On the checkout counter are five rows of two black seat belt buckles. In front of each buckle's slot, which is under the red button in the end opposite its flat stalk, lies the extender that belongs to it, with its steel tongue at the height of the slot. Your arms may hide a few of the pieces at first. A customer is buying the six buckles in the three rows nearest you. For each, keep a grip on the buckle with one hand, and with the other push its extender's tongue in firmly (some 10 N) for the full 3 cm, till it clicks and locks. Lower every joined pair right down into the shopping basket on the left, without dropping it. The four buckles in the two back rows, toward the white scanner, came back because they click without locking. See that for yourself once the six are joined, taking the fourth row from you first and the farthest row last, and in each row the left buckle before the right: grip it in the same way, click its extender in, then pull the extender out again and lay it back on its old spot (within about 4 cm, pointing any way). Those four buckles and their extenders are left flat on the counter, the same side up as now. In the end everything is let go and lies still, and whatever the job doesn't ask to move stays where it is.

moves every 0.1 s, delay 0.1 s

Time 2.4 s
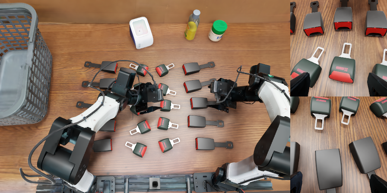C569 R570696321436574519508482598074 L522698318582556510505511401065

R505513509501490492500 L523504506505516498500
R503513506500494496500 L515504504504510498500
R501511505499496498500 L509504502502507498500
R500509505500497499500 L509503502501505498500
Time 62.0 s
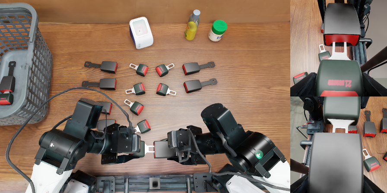C569 R523658263426567495495502600049 L500655265579562495499494400049

R489490485490496506490 L514487485492504491490
R488487485492494508490 L516483485493506488490
R485483483493491510490 L518478484493509484490
R483479482493488513490 L520474483493511481490
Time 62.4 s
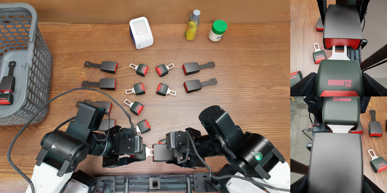C569 R522658261426567492496507600049 L500656263578562493500489401049

R480475480493486515490 L523470481492513478490
R481475480494486515490 L522470481493513478490
R483476481494487514490 L519473483494511480490
R485479483494488512490 L517475484495510482490
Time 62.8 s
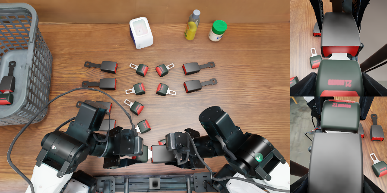C569 R521657260424564491495508600049 L502654262580559490497488401049

R485479483494488512490 L517476485495510482490
R485479483494488512490 L517477485495510483490
R485479483494488512490 L517477485495511483490
R485479483494488512490 L517477486495511483490
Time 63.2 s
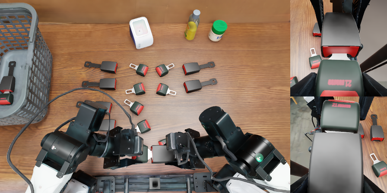C569 R521657260424564491495508600049 L502654261581558490498487401049

R485479483494488512490 L517477485495511482490
R485479483494488512490 L517476485496511482490
R489482487496491510490 L512483489497508487490
R492485491498493507490 L508490493498505492490
R496486496500496506490 L505497497499502497490
R500487501502499505490 L501504501498500501490
R500483501503499512490 L504495503499499501490
R501478500503498520490 L507485504
R502475498502498526490 L509478505
R502475495499496528490 L510477505499499500490
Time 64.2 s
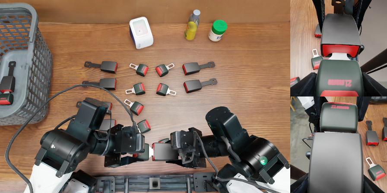C569 R522654262418556495498505600049 L503651263580559492499488401049

R502475492498495528490 L512474503499499498490
R502473490497494529490 L514472502498499496490
R502473490497494529490 L518470502497499495490
R503474489495493529490 L521468502496499494490
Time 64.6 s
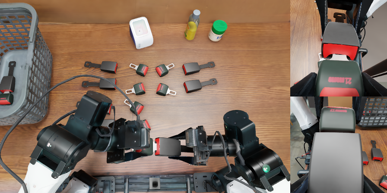C569 R524650265405532502501498600049 L505642266579561496501492400049

R503474488493494527490 L523470500495500494490
R505477489489495525490 L524475499493502494490
R503485491484494514521 L518481492492505493490
R501492494480494504521 L511485488493506491490
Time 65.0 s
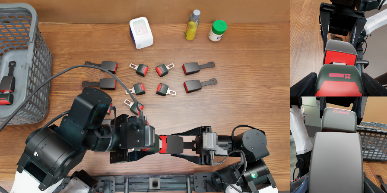C569 R525643265400499501502488599051 L509629266584555500502496400049

R499497500484497499514 L507491491495505493490
R499499507489502498500 L503488490499504493490
R505494510493503493500 L487488491499504491490
R512489511495504489500 L472488492499504489490
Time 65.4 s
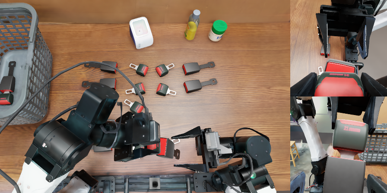C569 R525642261400499494494503600068 L511631266583555495501489401049

R512485511505503491500 L475486492502505488490
R510495510510504497500 L483478500512503487490
R509510512506507499500 L487473507517498488490
R511520515493513499500 L482471516518492491490
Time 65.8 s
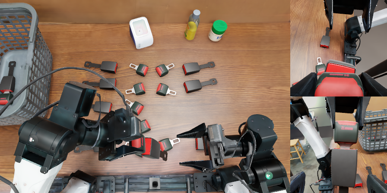C569 R529638262400507496497511599068 L501632268583555497507485401049

R512526518483516499500 L480469520518488492490
R509521516483514499500 L487474513514493493490
R509520517481514499500 L488477514512493494490
R510522520479516499500 L485477519511492494490
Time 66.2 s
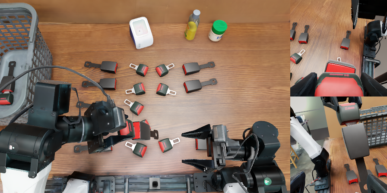C569 R532642264400506506507517598068 L494628276583553517522497402049

R509522519481515499500 L488478516510493494490
R510523520480516499500 L486476518511494494490
R512523521478517499500 L483474520512492494490
R511523521480517499500 L484473519512493494490
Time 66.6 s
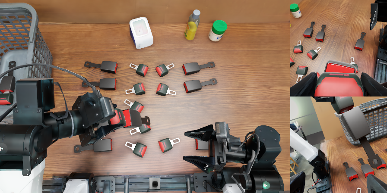C569 R534646266401507515517531594068 L486626283579552531536502407049

R511522520482516499500 L482472518513493494490
R512523519481516499500 L479470519514493495490
R513523520480517499500 L477469520514493495490
R512523519482517499500 L477469519514493496490
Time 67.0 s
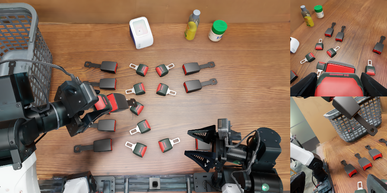C569 R536649269404509525526545585068 L477622291573550547550509414049

R512523519482517499500 L476469517514493496490
R513525519480517500500 L475468517514493497490
R512522517483514499500 L486472510513498497490
R512522516484514499500 L485472510512498498490
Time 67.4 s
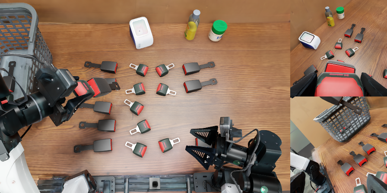C569 R539652271407512534535556575068 L466617298564547560562514423049

R512521516484515499500 L481470511513497498490
R514523517482516499500 L474466515514494499490
R512522515484514499500 L485473509512498498490
R513522516484514499500 L485472509511498498490
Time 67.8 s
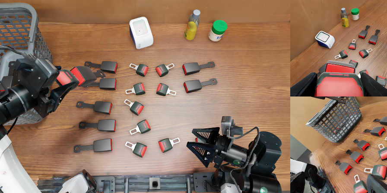C569 R541655273410515541541564565068 L456612303557545569570519431049

R513523516483515499500 L481469509511497498490
R515525516481516500500 L474466512512494498490
R513523514484514499500 L485473507510497497490
R513523514484514499500 L485473507509497498490
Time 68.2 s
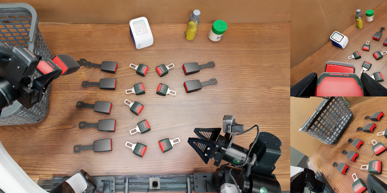C569 R543658275414519547545571554068 L446608307549542576576523439049

R514524513483515499500 L481470508510497499490
R515526514481516500500 L473467511511495500490
R514523512484514499500 L482474507509497499490
R514524512483514499506 L481476507509497500490
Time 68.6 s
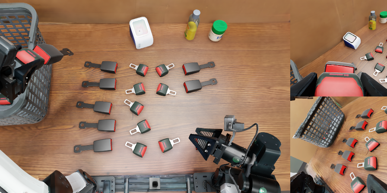C569 R545661277418524552549577542068 L437603311542540582580526447049

R514525512482514499506 L477474507509495501490
R515526513480515500500 L470471509510493503490
R513524511482513499500 L479477506508495502490
R513525511482513499500 L478480507507495502490
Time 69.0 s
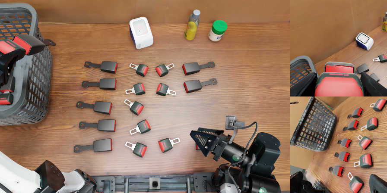C569 R547663279422529556551581529073 L427599315533537587584529455049

R514525512481514499500 L474480508507494502490
R515526512479515499500 L466478509508492503490
R514524510482513499500 L475482506507494502490
R514521510483513499500 L475489507505494501490
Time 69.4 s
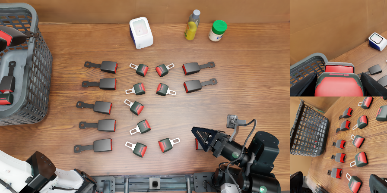C569 R549666281427535559552584515073 L416597319525535590588532463049

R514519509484514498500 L474493509504494500490
R515519510483515498500 L468494512504492500490
R514516508486513498500 L476494507504494501490
R516514509486513498500 L478500508502494500490
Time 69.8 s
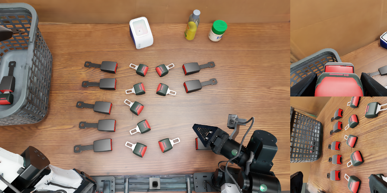C569 R551669283432540561552586501073 L406599323518535592591530471049

R516512509485514498500 L479504510502494500490
R517510510485515498500 L477511514501494498490
R519513510483518498500 L479523516498493496490
R521518509480519498500 L484527517497492496490
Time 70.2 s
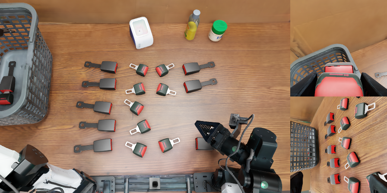C569 R553671285437546562550586487073 L398603328512536593593529477049

R519518507482517497500 L491518511499494498490
R519517507484516497500 L498514507499495499490
R518516506484516497500 L501509507501496500490
R519517505483516497500 L502511508502496500490
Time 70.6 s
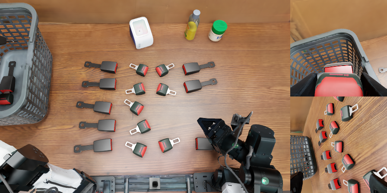C569 R556675286444554562546583469073 L390618333507543590596521483049

R519517504483516497500 L502512508501496499490
R519516503484516497500 L502511507501495499490
R519515503485515497500 L501510508502496499490
R516512502488512496500 L503501505503497500490
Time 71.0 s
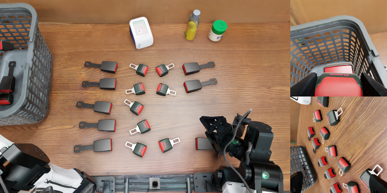C569 R559678287450562560540578452073 L387631338505548588598515487049

R516512502488511496500 L503503506502497499490
R517512501488512496500 L500508510502497499490
R517514501486513496500 L498517513501497498490
R516512500489511496500 L499514510501498497490
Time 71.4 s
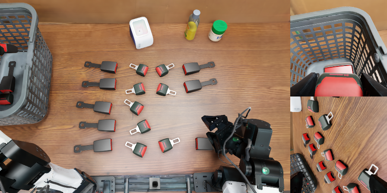C569 R561681287454568558535573442073 L386638340502550587599512490049

R516513499488512497500 L497520511499497496490
R517514498487512497500 L497522512499496496490
R517515498486512497500 L497522513500496497490
R517514499487511497500 L498520512500497497490
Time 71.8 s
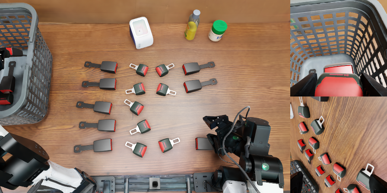C569 R562684287457572554530568433073 L384648343502553585600507494049

R515510500491510496500 L499508508
R515509499492509496500 L500503507501498499490
R514509498492508496500 L500500506
R513509497492507496500 L501501507502500500490
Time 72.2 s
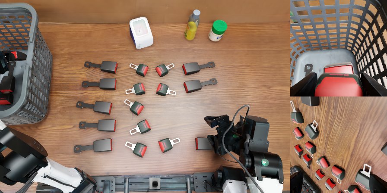C569 R563686287459575552525564427073 L383655345501557582600503497049

R513509497492507495500 L501503506502500499490
R513509498492507495500 L501502506
R513509498492507495500 L502500506502500500490
R513509497493506496500 L502498506
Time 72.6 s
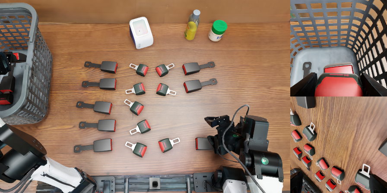C569 R564687286460576550522561424073 L382659346502558581600501498049

R513508497493506496500 L502498506503500500490
R512508497493505495500 L502497505
R511507497494505495500 L503495505
R511506497495505495500 L503493504503501501490
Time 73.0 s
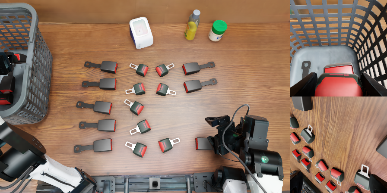C569 R565688286460578549520560422073 L382661346502559581600500498049

R511506497495504495500 L503491504503501501490
R511506497495504495500 L503490504504501501490
R509504499497503496500 L503489504504501501490
R507502500498502497500 L503489504504501501490
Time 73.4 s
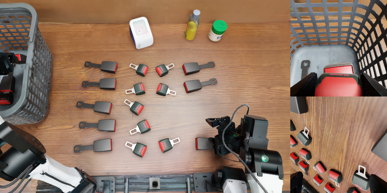C569 R566689285463580547520557420073 L382662347502559581600499499049

R504501500 L504491502
L504492501
L503493500
L502494499
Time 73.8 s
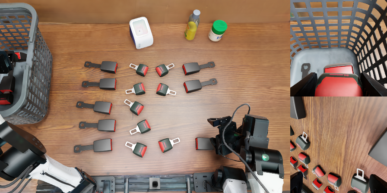C569 R567689286465581547519555419073 L382661348502558582600500498049

L502494499
L501495499
L501494499
L501494499
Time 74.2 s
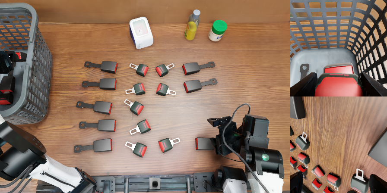C569 R567689285466581547520555419073 L382661348502557582600499498049

L501494499
L500509501498499500490
L500525504495498499490
L500525504495498499490
L500529505494498499490
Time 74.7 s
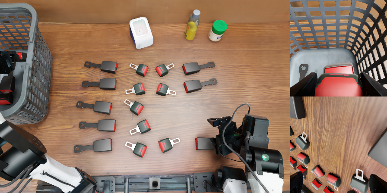C569 R567689285466581547520555419073 L383663348503558582600499497049

L498531506494498500490
L498532507494498500490
L498534507494498499490
L495534490491496499490
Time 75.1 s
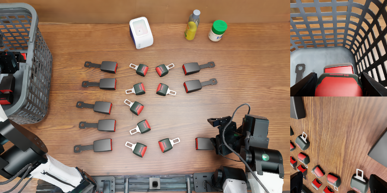C569 R567689285466581547520555419073 L385666350502559581600500497049

L491533473487495499490
L490531471487494500490
L490539466484494499490
L491546460480493498490
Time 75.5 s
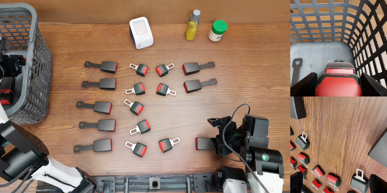C569 R567689285466581547520555419073 L386668347502561579600500497049

L491547462480493498490
L490555463478494497490
L491562465476494496490
L492566466475495495490
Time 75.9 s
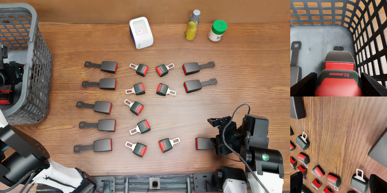C569 R567689285466581547520555419073 L387672339502569572600497500049

L491570467473495496490
L490573467470496496490
L489568472474496496490
L490573475472498496490
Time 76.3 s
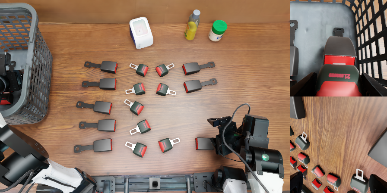C569 R567689285466581547520555419073 L387679332503578562600494503049

L493578477470500496490
L493572481473500497490
L495576483473501497490
L498575486473502496490
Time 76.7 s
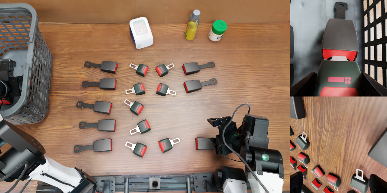C569 R567689285466581547520555419073 L386687327505587550600491505049

L500569487474503497490
L499555491479503498490
L499546494483503499490
L499541495486503499490
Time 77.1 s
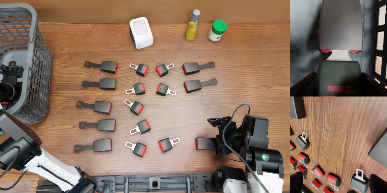C569 R567689285466581547520555419073 L387699325509593535599489505049

L499540496486502499490
L500540494486502498490
L501539494487502498490
L501538493487502498490
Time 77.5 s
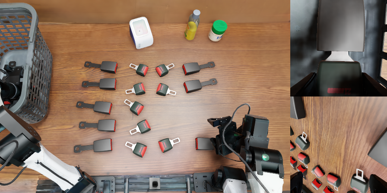C569 R567689285466581547520555419073 L387703326509595531599489504048

L501536493487502498490
L501537492487502498490
L501536490487501498490
L501534490488501498490
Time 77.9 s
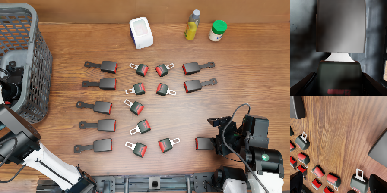C569 R567689285466581547520555419073 L387705326510595529599488504048

L501532490489501498490
L501531491489501498490
L501531491489501498490
L501531491489501498490
L501531491489501498490
L501528491490501498490
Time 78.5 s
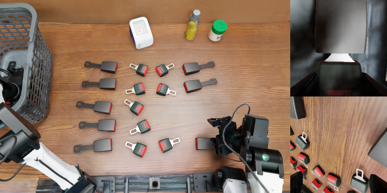C569 R567689285466581547520555419073 L387707326511596527599487504048

L500524491492501499490
L500522491493501499490
L500521492493500499490
L500520492494500499490
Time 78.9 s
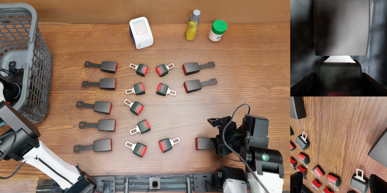C569 R567689285466581547520555419073 L387708326512596524599487504048

L500520492494500499490
L500520492494500499490
R500501500 L499505493497500501514
R500503499499501500500 L497490493500499503512
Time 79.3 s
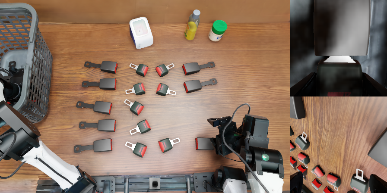C569 R567689285466581547520555419073 L387708326512596524599487504049

R500503499 L497489493500499502509
R500503499 L498490493
R500503499 L498489494
R500503499 L497475495504499504500
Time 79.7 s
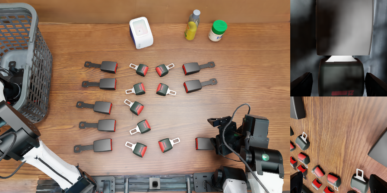C569 R567689285466581547519555419073 L387708326510597523599488504059

R501503499 L496460497507499507500
R501503499 L496455497508499507500
R502504499498502499500 L493453493508500505500
R504504500497503499500 L491456489506500502500
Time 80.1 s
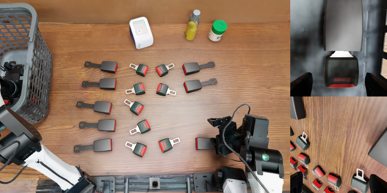C569 R567689285466581547519555418073 L386699326505596529600493504059

R505505500495505500500 L490453488507502501500
R504504500496503500500 L489459490507501502500
R504505499495504500500 L492455489509503502500
R505506498494505500500 L497452487509504501500
